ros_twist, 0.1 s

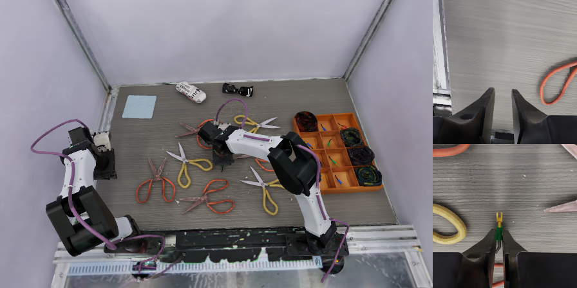R 303 8 22, 36 3 -93, 3 -100 -2, 6. L 217 407 92, 33 5 -94, 18 -98 1, 22. Camera -169 -4 955, 51 3 -86, 2 -100 -3

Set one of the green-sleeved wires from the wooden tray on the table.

right_twist: {linear: {x: 0.000, y: 0.000, z: 0.000}, angular: {x: 0.00, y: 0.00, z: 0.00}}
right_gripper: {position: 0.000}
left_twist: {linear: {x: 0.000, y: 0.000, z: 0.000}, angular: {x: 0.00, y: 0.00, z: 0.00}}
left_gripper: {position: 0.023}
